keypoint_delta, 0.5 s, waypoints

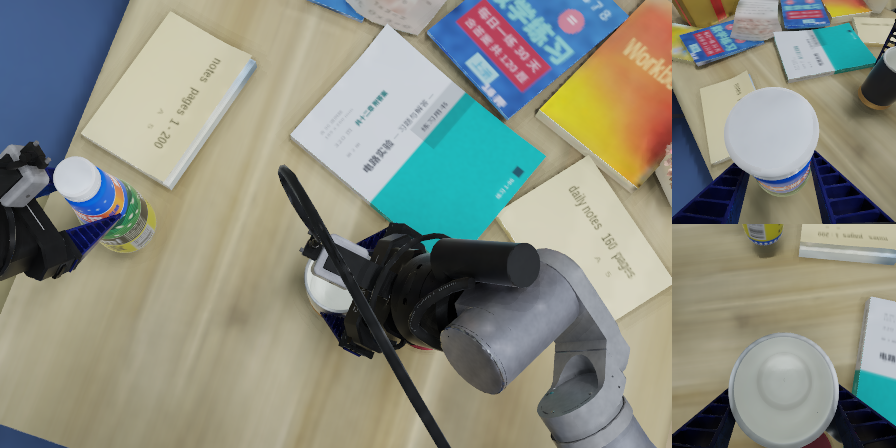R 5 907 140, -57 79 24, 39 1 92, 76. L -249 837 219, 63 61 47, 60 0 -80, 55. Camera 1010, 0 98 22, 100 0 0

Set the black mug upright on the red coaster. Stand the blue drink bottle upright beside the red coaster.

R556500484516499547489498469 L531479498483500518536501457
